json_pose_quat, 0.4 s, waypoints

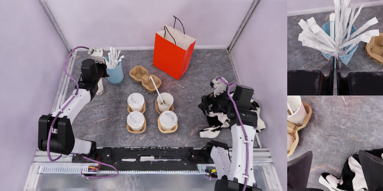R 220 -274 202, 71 41 -57, 51 -86 1, 85. L 435 243 212, 94 -13 -30, -14 -99 -1, 3. Camera -172 4 953, 49 3 -87, 1 -100 -3
{"right": {"position": [0.220, -0.274, 0.202], "rotation": [0.119, -0.853, -0.236, -0.450], "gripper": 0.085}, "left": {"position": [0.435, 0.243, 0.212], "rotation": [0.038, 0.806, -0.057, 0.588], "gripper": 0.003}}

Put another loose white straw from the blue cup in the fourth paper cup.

{"right": {"position": [0.220, -0.274, 0.203], "gripper": 0.086}, "left": {"position": [0.436, 0.243, 0.215], "rotation": [0.037, 0.806, -0.057, 0.588], "gripper": 0.024}}
